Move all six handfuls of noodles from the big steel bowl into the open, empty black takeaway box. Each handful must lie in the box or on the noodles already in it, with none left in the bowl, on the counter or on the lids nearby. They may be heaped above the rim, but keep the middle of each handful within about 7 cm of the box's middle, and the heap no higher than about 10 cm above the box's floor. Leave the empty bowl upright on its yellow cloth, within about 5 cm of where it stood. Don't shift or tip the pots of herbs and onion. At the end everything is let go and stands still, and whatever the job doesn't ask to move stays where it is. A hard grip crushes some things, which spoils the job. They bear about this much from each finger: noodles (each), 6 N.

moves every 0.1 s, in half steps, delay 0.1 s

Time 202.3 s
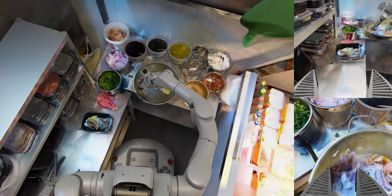C569 R493826401474590536580499560054e564732311 L395784258511557582599500486118e427667170

R429482480502480502500
R427484480502480502500e464502506
R427488482502482502500e460506504
R428500474500482502500
R430502472500482500500
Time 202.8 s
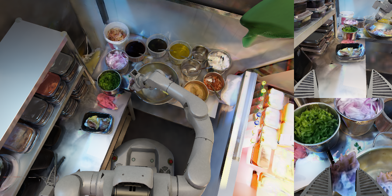C569 R474823395467589532568499574054e557732312 L395784258511557582599500486118e427667170

R430496474500484502500
R430492472502484502500
R436494468502484502500
R436494460500484502500
R437492458500484502500
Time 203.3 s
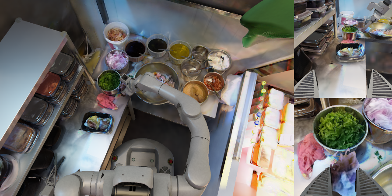C569 R459823387463589527557499582054e550732313 L395784258511557582599500486118e427667170

R439492455502484502500e478512495
R443494453502486502500e480516493
R447502441498486500500
R449500443498486500500
R449496445500488500500
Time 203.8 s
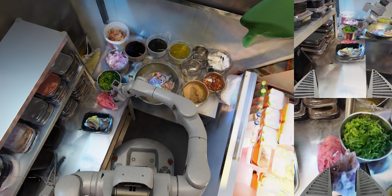C569 R446822375459588523546499589054e546734312 L395784258511557582599500486118e427667170

R451498443500488500500
R446498437498486502500
R446498439498486502500
R451498441498488500500
R451498441498488500500
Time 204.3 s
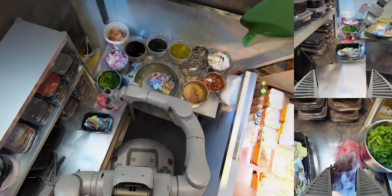C569 R436822363457588519538498593054e541735311 L395784258511557582599500486118e427667170

R448498437498486500500
R448498437498486500500
R448498439498488502500
R450498439500488502500
R450500439500486500500
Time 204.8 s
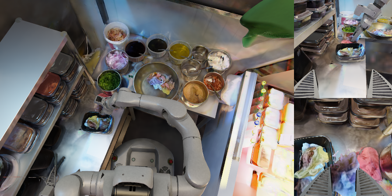C569 R424821350455588515528498596054e535735310 L395784258511557582599500486118e427667170

R450498437498486500500
R470498464498492500500
R474498471500494500500
R472498472500494500500
R470498468500492500500
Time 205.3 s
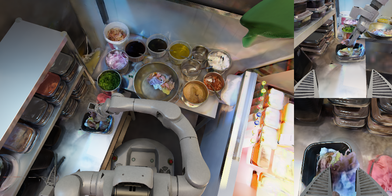C569 R414821338454588510519499598054e529735309 L395784258511557582599500486118e427667170

R483500479
R485498483
R485498485500496500500
R483498481
R485498487
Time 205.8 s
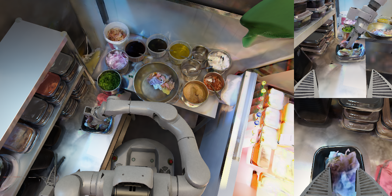C569 R411821333454589508515499599054e525735307 L395784258511557582599500486118e427667170

R487498491500498502500
R489498489
R489498489500498500500
R487498489
R489500491500496500500
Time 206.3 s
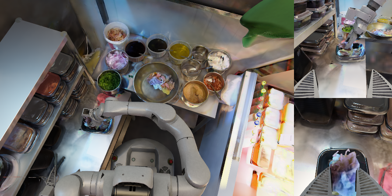C569 R408821331454588508514499599054e524735307 L395784258511557582599500486118e427667170

R494500494
R496496500
R496496502
R496496502
R496496502
R496496502
R496498502
hold
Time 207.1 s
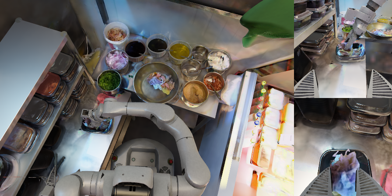C569 R408821330454589507512499599054e523735307 L395784258511557582599500486118e427667170

hold
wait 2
R500512500
R500524498500502500500
R500530496
R498530496
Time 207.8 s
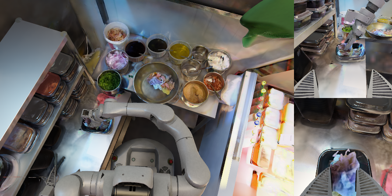C569 R408824330454588508513498599054e522736306 L395784258511557582599500486118e427667170

R498524496498502500500
R498518494
R500512496500502500509
R500506498500502500509
R500502494498500500506
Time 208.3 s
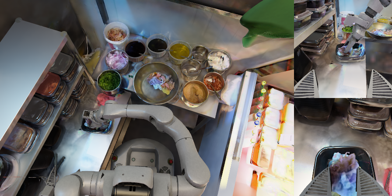C569 R407828331454588508514498599061e522738305 L395784258511557582599500486118e427667170

R500500494
hold
hold
R500484498
R500468498
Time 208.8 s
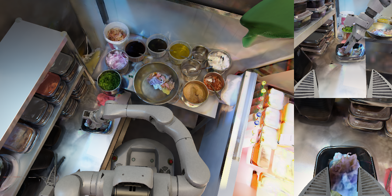C569 R407828330454588508514499599062e522738305 L395784258511557582599500486118e427667170

R502452498
R504446500
R504466500
R504490500
R504500498
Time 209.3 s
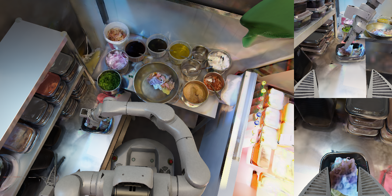C569 R407818330454588508514499599062e522734307 L395784258511557582599500486118e427667170

R504500498
R504500498
R504500496
hold
hold
hold
